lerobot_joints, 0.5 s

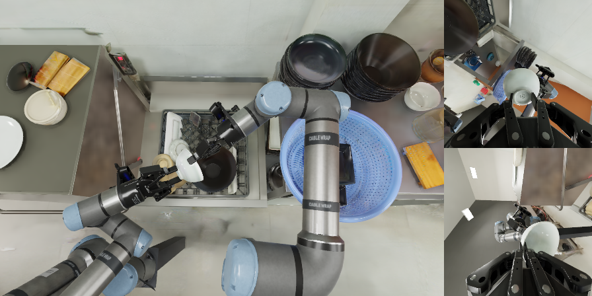R joints 85 -76 71 -13 -42 -77, 387 10 610, -56 80 -21, 12 -17 -98, 5. L joints 59 -110 144 -207 -123 -118, 351 65 567, 44 -89 -10, 51 15 85, 45. Camera 229 -89 1268, 29 1 -96, 2 -100 -1
{"right_j1.pos": 84.8, "right_j2.pos": -75.7, "right_j3.pos": 70.9, "right_j4.pos": -13.4, "right_j5.pos": -41.7, "right_j6.pos": -76.5, "right_grip.pos": 6, "left_j1.pos": 58.7, "left_j2.pos": -110.1, "left_j3.pos": 144.0, "left_j4.pos": -206.9, "left_j5.pos": -122.5, "left_j6.pos": -118.1, "left_grip.pos": 52}

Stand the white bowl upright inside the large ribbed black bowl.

{"right_j1.pos": 84.9, "right_j2.pos": -75.7, "right_j3.pos": 70.9, "right_j4.pos": -13.4, "right_j5.pos": -41.6, "right_j6.pos": -76.5, "right_grip.pos": 0, "left_j1.pos": 65.3, "left_j2.pos": -112.1, "left_j3.pos": 144.0, "left_j4.pos": -204.2, "left_j5.pos": -129.1, "left_j6.pos": -117.0, "left_grip.pos": 70}
